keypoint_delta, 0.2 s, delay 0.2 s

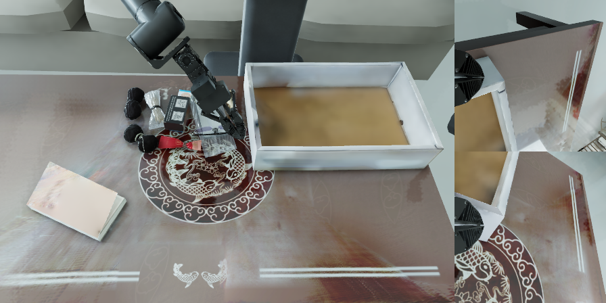R 56 742 528, 59 67 -45, -81 46 -36, 0. L 633 737 551, -56 65 -51, -83 -47 30, 0. Camera 864, 3 84 54, 100 -3 0

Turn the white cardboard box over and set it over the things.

L500503502500503504501503504
